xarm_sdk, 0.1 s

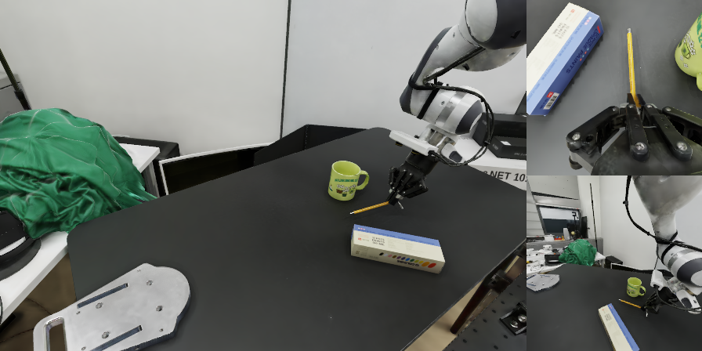R 484 -313 47, 5 55 -84, 95 -27 -13, 7. Camera 127 387 588, 68 -47 -56, -55 -83 2
arm.set_servo_cartesian([484.5, -312.9, 46.8, -171.4, -32.3, 69.3])
arm.set_gripper_position(71)

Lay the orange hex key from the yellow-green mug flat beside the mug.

arm.set_servo_cartesian([497.6, -312.9, 23.3, -171.3, -32.7, 68.1])
arm.set_gripper_position(0)
